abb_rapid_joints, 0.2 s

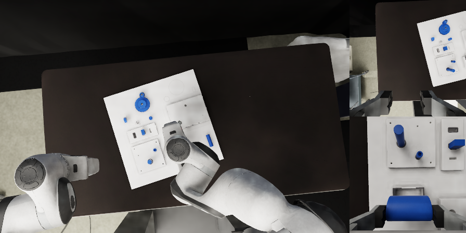R joints 3 20 26 -140 -25 157 -6, 401 9 81, 1 -1 -100, 98 20 1, 57. L joints 1 -24 13 -151 8 128 55, 381 350 291, 1 2 -100, -3 -100 -2, 37. Camera 402 23 1285, 10 -1 -99, -10 -99 0
T_ROB_R: MoveAbsJ [3.0,20.2,26.5,-140.4,-25.0,156.9,-5.6], vmax, fine, tool0;
T_ROB_R: g_MoveTo 57.5;
T_ROB_L: MoveAbsJ [1.5,-24.4,13.0,-151.0,7.7,127.7,55.4], vmax, fine, tool0;
T_ROB_L: g_MoveTo 36.6;

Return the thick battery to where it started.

T_ROB_R: MoveAbsJ [-5.4,14.4,30.1,-145.2,-18.5,156.7,-17.7], vmax, fine, tool0;
T_ROB_R: g_MoveTo 47.4;
T_ROB_L: g_MoveTo 36.5;
